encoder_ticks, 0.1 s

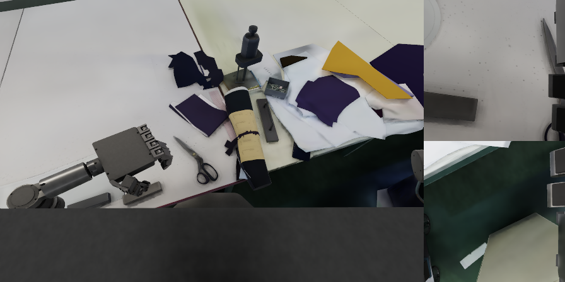R joints 158 -66 63 32 -26 -97 -101, 380 -798 265, 8 40 -91, 81 51 30, 64, tips -106 -38 151, -135 -104 151, -114 -126 153, -51 -80 41, -35 -101 41. L joints -58 -97 -117 125 -87 -81 -87, 236 212 176, -4 10 -99, 96 -26 -7, 68, tips -108 46 148, -133 116 148, -111 136 150, -47 84 40, -29 104 40. Torso joints 14. Base. Head 0 61. Camera 38 2 763, 48 1 -88, 0 -100 -1
3851,1297,2768,2410,1753,941,895,64,-106,-38,151,-135,-104,151,-114,-126,153,-51,-80,41,-35,-101,41,1392,950,719,3466,1057,1127,1060,68,-108,46,148,-133,116,148,-111,136,150,-47,84,40,-29,104,40,14,0,0,2048,2048,2747

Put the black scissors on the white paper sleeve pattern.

3851,1297,2768,2410,1753,941,895,61,-106,-38,151,-135,-104,151,-115,-126,153,-52,-80,41,-35,-102,41,1379,868,842,3427,1195,1198,1105,65,-108,45,149,-133,116,148,-111,136,150,-47,84,39,-29,104,40,14,0,0,2048,2048,2746
